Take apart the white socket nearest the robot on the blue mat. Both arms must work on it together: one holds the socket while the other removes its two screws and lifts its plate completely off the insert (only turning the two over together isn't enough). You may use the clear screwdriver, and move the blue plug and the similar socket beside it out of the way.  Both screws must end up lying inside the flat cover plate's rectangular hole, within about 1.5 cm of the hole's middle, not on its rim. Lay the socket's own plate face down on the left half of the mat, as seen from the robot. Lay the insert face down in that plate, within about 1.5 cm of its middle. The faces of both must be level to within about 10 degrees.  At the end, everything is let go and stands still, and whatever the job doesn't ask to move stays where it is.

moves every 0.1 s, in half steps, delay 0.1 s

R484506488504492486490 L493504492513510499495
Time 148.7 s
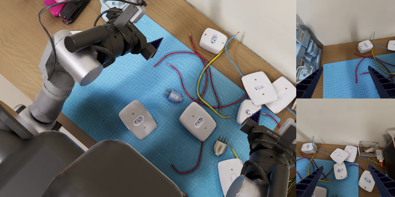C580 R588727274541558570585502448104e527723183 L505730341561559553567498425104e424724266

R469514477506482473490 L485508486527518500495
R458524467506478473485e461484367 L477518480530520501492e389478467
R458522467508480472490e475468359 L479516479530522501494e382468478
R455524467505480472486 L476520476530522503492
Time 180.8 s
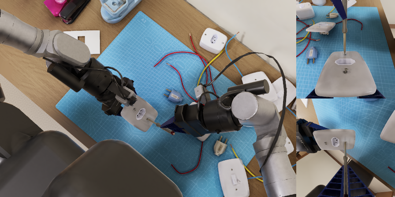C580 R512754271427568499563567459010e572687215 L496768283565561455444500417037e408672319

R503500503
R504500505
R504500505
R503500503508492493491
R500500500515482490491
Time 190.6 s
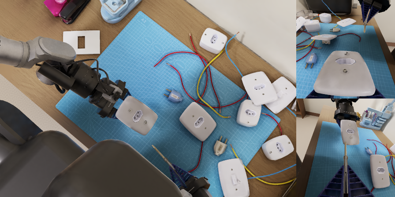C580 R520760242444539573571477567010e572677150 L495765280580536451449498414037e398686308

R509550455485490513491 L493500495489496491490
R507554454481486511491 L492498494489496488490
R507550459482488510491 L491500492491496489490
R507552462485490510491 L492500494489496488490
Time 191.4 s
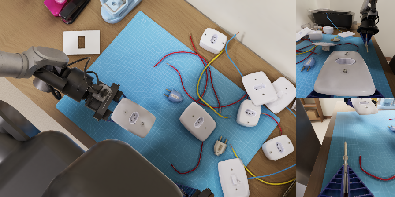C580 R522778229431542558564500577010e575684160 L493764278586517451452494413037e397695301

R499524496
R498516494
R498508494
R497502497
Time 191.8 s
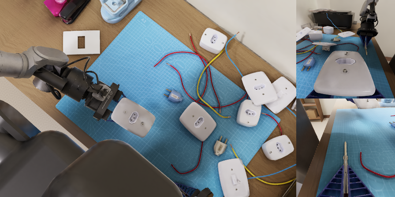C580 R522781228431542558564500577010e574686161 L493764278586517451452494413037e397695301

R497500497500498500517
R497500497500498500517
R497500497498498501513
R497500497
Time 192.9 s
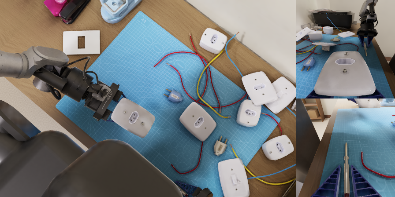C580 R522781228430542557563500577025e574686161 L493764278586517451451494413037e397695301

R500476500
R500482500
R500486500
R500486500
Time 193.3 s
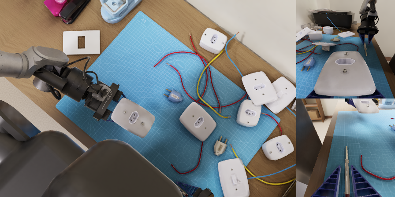C580 R522777228430542557563500577025e575683160 L493764278586517451451494413037e397695301

R500486500
R501488502
R501488502
R501492502
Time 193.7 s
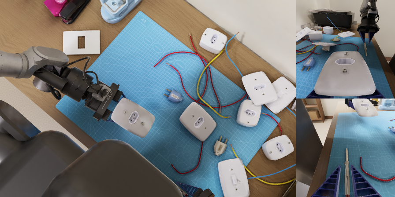C580 R522774228430542557563500577025e576681159 L493764278586517451451494413037e397695301

hold
hold
hold
hold
R492488528504498505517
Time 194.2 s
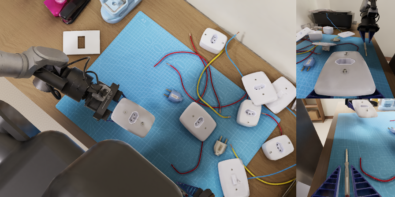C580 R522774228430542557563500577025e576681160 L493764278586517451451494413037e397695301

R485478553507496508518
R483476557507494508510
R485476556507494508519
R483476560508492509517
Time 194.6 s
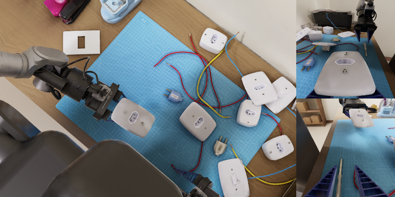C580 R519769239426536556561501579051e577683165 L493764278586517451451494413037e397695301

R484478554508492509509
R485480553507494508519
R483478560505494509518
R483478557507494508509
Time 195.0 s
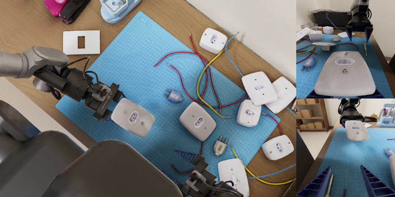C580 R515764251421528554557501582077e578687174 L493764278586517451451494413037e397695301

R485478556507494508518
R483476560505494509517
R486478557507494508509
R477486552507496505510
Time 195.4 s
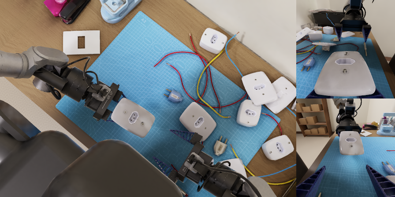C580 R511759263417521551552501585094e577690183 L493764278586517451451494413037e397695301

R470492548504498505509
R470492542504498505505
R484496527
R485502519
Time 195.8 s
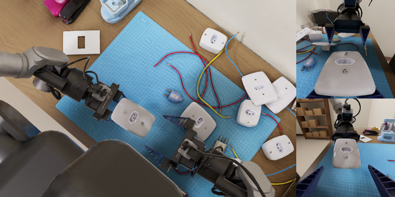C580 R505758270415517550551500586102e575694189 L493764278586517451451494413037e397695301

R482504516
R479502513
R482504510
R484502509
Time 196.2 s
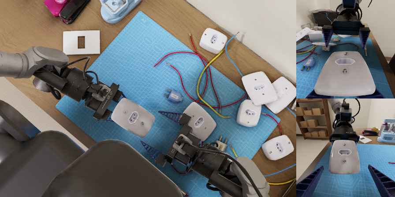C580 R502759273416517551551499586103e574695191 L493764278586517451451494413037e397695301

R488502508
R490504506
R488504505
R488504505
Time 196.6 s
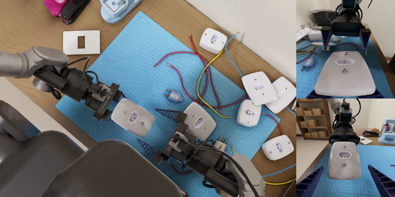C580 R500759275416517551551499586103e573696192 L493764278586517451451494413037e397695301

R490502504
R496502501
hold
hold
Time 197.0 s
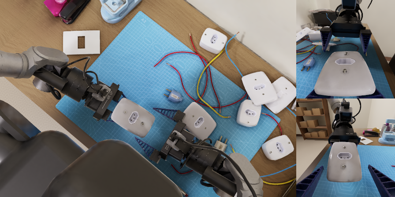C580 R499759275416517551551499586103e572697194 L493764278586517451451494413037e397695301

hold
R484502506498498501500
R469504514496498501500
R465504517
R463504516497498503500
R477502510
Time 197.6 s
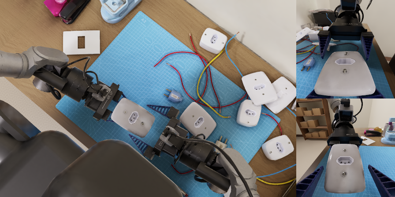C580 R492760278415517549550502587103e570698197 L493764278586517451451494413037e397695301

R490504506
R491504508
R491502505500500500465
R498502501500500500465
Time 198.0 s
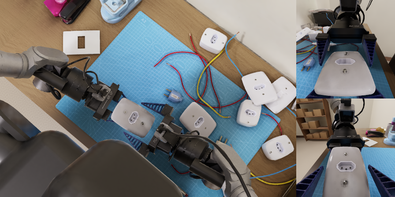C580 R490760279414517549550503587089e569700199 L493764278586517451451494413037e397695301

R500502500499502498479
R500502500499502498484
R502500499500500500484
R502500499500500500485
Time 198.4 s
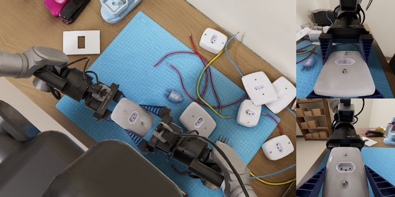C580 R490760280415518549550503586084e569700199 L493764278585517451451494413037e397695301

hold
hold
hold
hold
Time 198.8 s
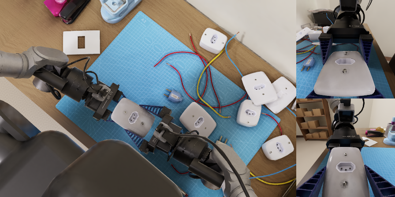C580 R490760280415518549550503586084e569699198 L493764278585517451451494413037e397695301

R500496500
R502492499
R502488499
R503486500
R504476499
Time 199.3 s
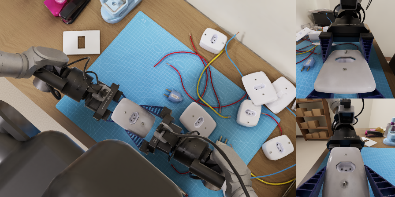C580 R490759279415518549551503586084e570698198 L493764278585517451451494413037e397695301

R506468498
R502478499
R498492501
hold
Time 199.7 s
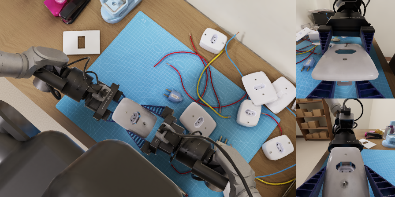C580 R491755279415518549551503586084e573696197 L493764278585517451451494413037e396694302

hold
R507494496 L476498518500496503490
R515492490 L452494536499494508490
R517492486 L444496539499494508490
R518490484 L472494535498488515490
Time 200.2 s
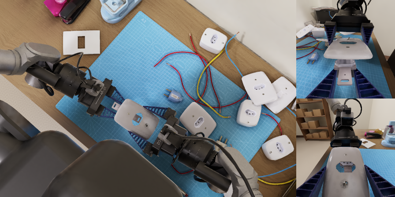C580 R494754277415518549551503586084e574694195 L485763284586520454455492411037e393689302

R522488483 L489498536497482527490
R513490491 L505492533497480530490
R503494500 L510494526497478530490
R498496501 L514492525497478530490
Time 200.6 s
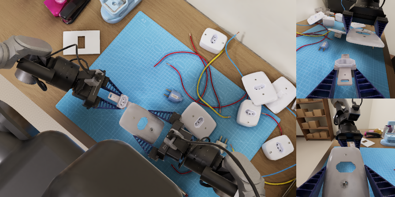C580 R496753274415518549550503586084e575693193 L485763292586539467472482406037e389679305

L515492527497480530490
R500496503 L519490531500478527490
R500496503 L518492532500476527490
L520492538500476524490
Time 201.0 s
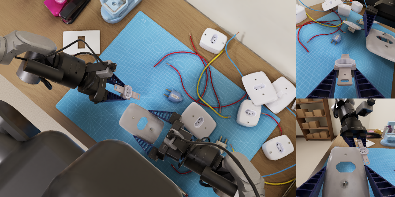C580 R496753275415518549551503586084e575693193 L488763299580557482495476403037e390670309

L524490546504476523490
R488514505497502497490 L526490554507472520490
R477528510496506493490 L527488559509472519490
R468534506495506491490 L518492532472454511490
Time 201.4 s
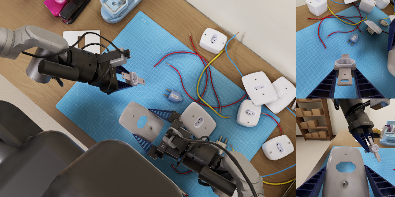C580 R495756277417521551553502585084e574694194 L492762312571570501520481404037e393666313

R468536506494504490490 L510494505438434499490
R468536506494504490490 L500500497428426497490
R470534508494506490490 L500500500426426498490
R470534505494506490490 L501500502426428498490
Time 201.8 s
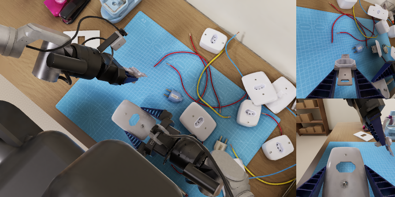C580 R489763279421530554557502582084e572697196 L493761312571571503561441448037e393667312

R470534505495506491490 L501500502428428497490
R480520501496502495490 L501500502460460497490
R483518502496502495490 L500500500466466498490
R484524506496504493490 L500498500453452498490
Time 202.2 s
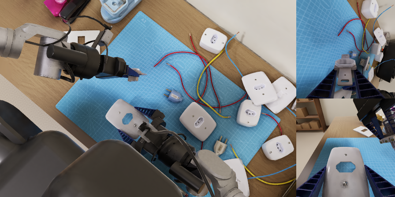C580 R485768280425535556560501580084e569699198 L493761312571571503570429501037e391669310

R479522503498502494490 L500500500455456497490
R489514499 L502502499475476498490
R493514498497502497490 L501502502482480500490
R493516501496502495490 L500500500476476500490
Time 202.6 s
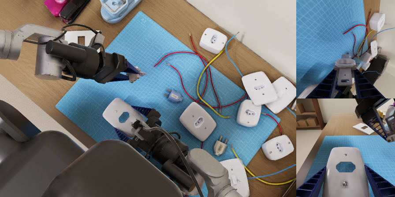C580 R482771281427538557562500579084e567701200 L493761313571571503565433535037e390671309

R489512499 L500498497477478498490
R490510501497502497490 L502500499480480499490
R494512500 L502500499480482499490
R490510498499500498490 L500500500480482499490
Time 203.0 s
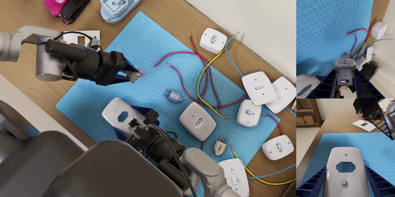C580 R481773282429541557563500578084e566702202 L493761312571570502558440555037e389673307

R492512499497502497490 L498500501482480500490
R496510498 L500500500490488501490
R496502498
hold
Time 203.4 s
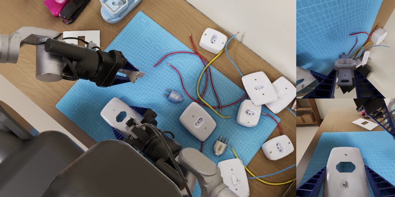C580 R480774282430542557563500577084e566702202 L493761313571571503553445565037e388674306

hold
R497502497
R497502497
hold
R491514502500500497490 L500500500466468498490
R486528505498502494490 L500500500435436496490
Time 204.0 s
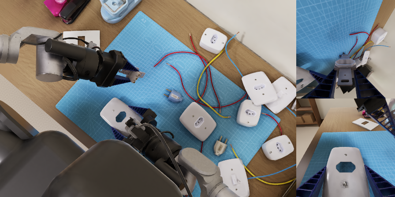C580 R479775282430543557563500577084e565703203 L494761312571570502545452575037e388675306

R491534502496502495490 L504516499451460511490
R500530500 L510526494470494523490
R503522500 L521524497476506524490
R503514500 L520526496476506524490
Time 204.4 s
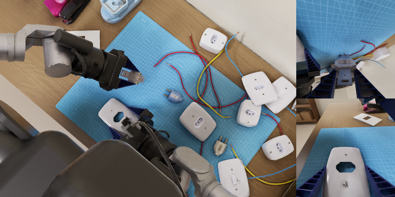C580 R477781282431545557564500577084e562705204 L495765310561579491535484592037e392680307

R503508503 L511532501479504521490
R503510503 L504536505483502517490
R503506503 L484532512491500511490
R503502503 L469524516
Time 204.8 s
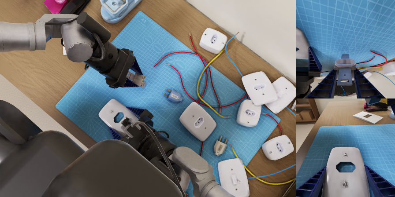C580 R477782282431545557564500577084e561706204 L496772310551583479538500592037e399684310

R504502502 L456522520
R504502502 L454520524
R504502502 L457522524
L456528520
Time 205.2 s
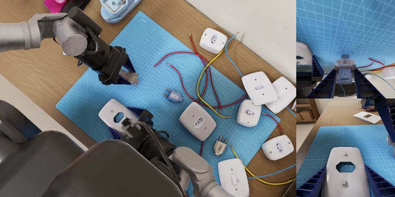C580 R477782282431545557564500577084e561706204 L489774313552583478539500592037e397685308

L462530514
L474526510
L483518505
L484514503
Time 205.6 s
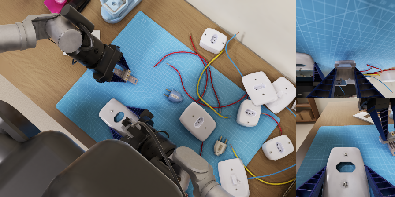C580 R477783283431545557564500577084e560706204 L485778315552583479538500592037e396686307

L487510503501500504519
L489510502501500504519
L492506499500500503513
L496502501
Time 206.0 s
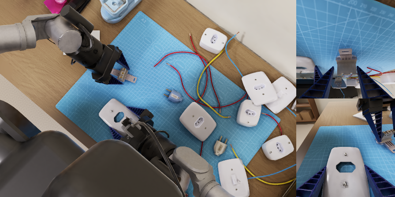C580 R477783283431545557564500577084e560706204 L484779315551584479538500592054e396685307

L493486504
L491472502
L494468502
L498482501
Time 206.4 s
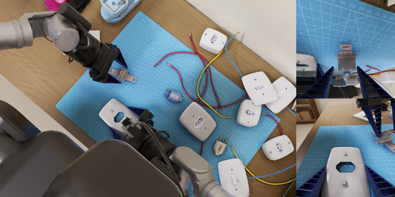C580 R477783283431545557564500577084e560706204 L482775316550584479538500592054e394683307

L498486501
L498484501
L497482503
L498486501
